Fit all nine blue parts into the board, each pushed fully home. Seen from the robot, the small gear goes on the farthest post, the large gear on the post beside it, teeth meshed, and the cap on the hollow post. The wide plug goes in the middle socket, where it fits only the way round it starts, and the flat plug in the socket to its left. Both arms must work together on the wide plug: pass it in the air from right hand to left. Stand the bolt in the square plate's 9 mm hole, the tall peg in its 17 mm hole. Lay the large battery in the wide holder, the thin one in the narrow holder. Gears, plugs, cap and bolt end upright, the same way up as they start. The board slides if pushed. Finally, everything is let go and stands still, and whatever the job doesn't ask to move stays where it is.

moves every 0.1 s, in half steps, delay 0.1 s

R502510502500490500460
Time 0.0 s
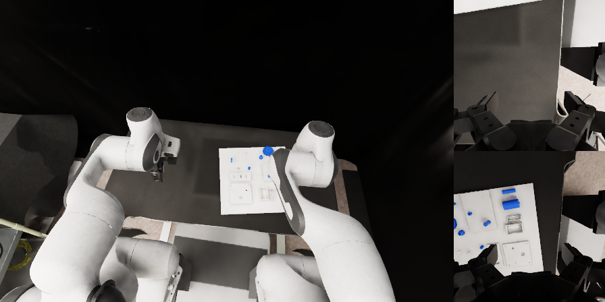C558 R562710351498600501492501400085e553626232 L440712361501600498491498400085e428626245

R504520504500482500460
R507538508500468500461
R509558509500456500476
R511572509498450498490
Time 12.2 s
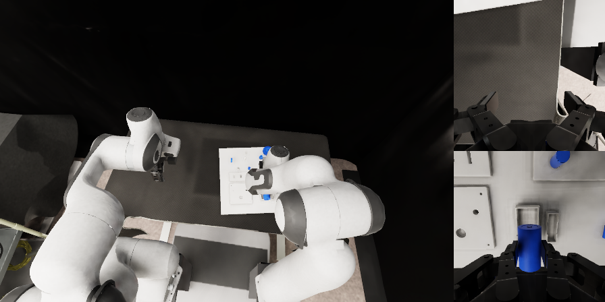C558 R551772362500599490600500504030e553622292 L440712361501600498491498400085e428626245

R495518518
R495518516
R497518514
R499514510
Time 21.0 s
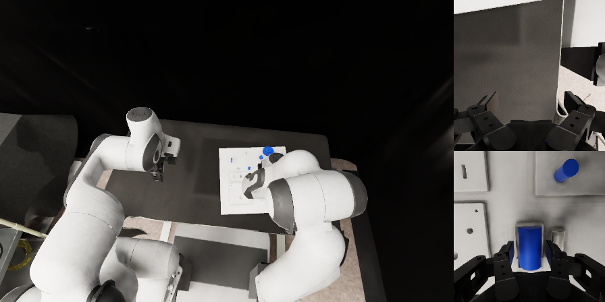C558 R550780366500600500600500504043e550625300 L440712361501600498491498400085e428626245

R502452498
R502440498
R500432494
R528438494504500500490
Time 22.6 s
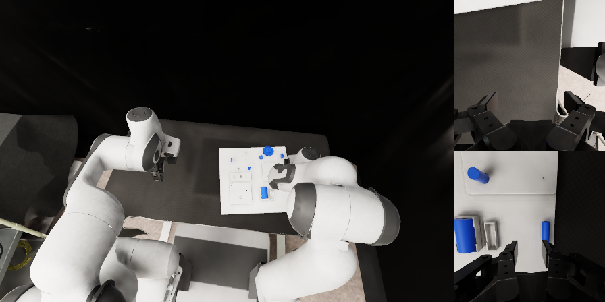C558 R580770366499600500600501505033e560622292 L440712361501600498491498400085e428626245

R528530504
R529530506
R529528506
R521520506
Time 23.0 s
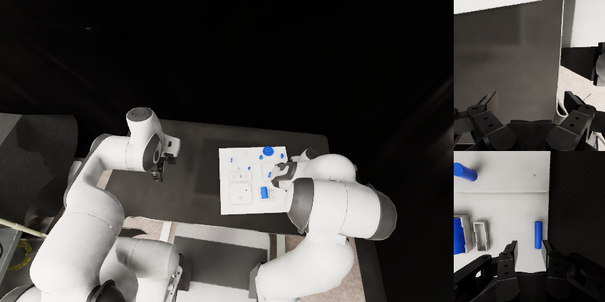C558 R583773366499600499600501505033e560623295 L440712361501600498491498400085e428626245

R517518507
R513518507
R513518507
R513522507
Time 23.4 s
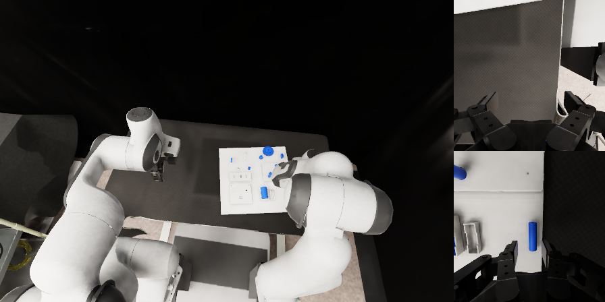C558 R585775366499600499600501505033e560624298 L440712361501600498491498400085e428626245

R508518505
R506514506
R504510506
R503506508
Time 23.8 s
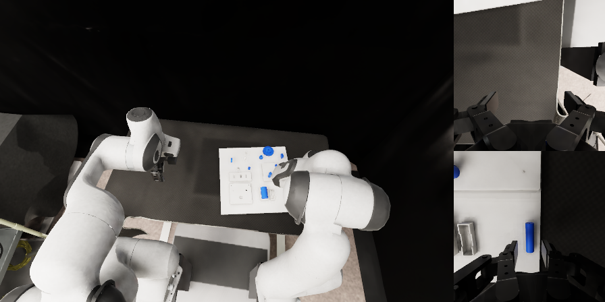C558 R586776365499600499600501505033e559625300 L440712361501600498491498400085e428626245

R503504508
R503504508
R502504504
R500504502
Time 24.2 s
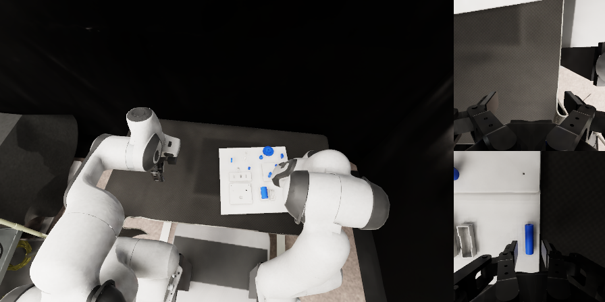C558 R586777366500600500600500505033e559625300 L440712361501600498491498400085e428626245

hold
hold
hold
hold
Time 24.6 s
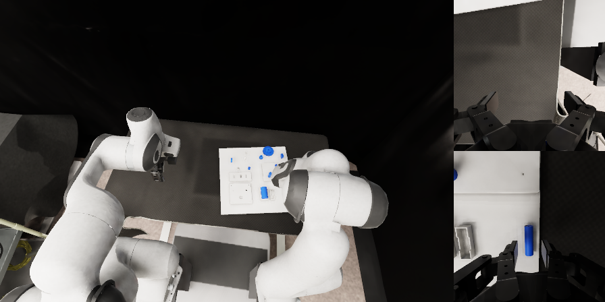C558 R586777366500600500600500505033e559626301 L440712361501600498491498400085e428626245

hold
R500508500
R500514500
R500516500
R500520498
R500522500
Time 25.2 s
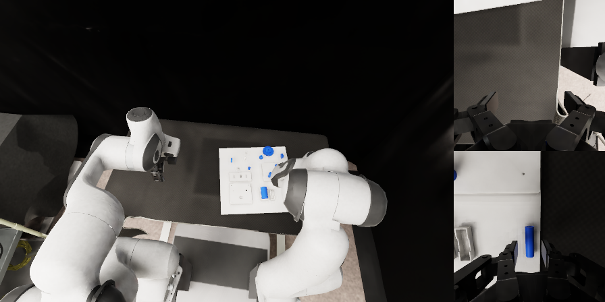C558 R586779366500600500600500504033e559626302 L440712361501600498491498400085e428626245

R502518502
R502518502
R502518502
R502514502
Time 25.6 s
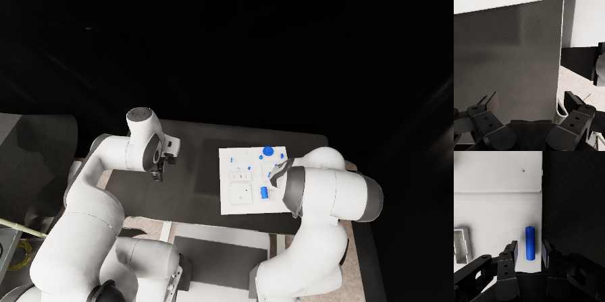C558 R586781366500600500600500504033e559628305 L440712361501600498491498400085e428626245

R502510502
R502506502
hold
hold
